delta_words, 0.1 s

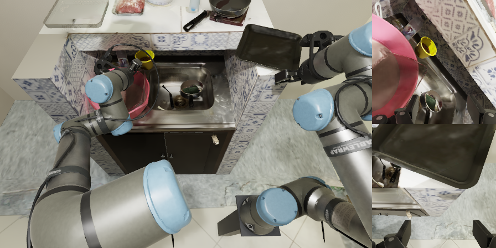R 367 506 490, -3 88 48, 100 0 5, 88. L -210 610 644, 11 53 84, 61 -71 36, 70. Camera 1085, 1 85 53, 100 -2 0

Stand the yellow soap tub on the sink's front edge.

L left 5 up 11 near 21 tipaway 4 cw 2 tipleft 2 close 1
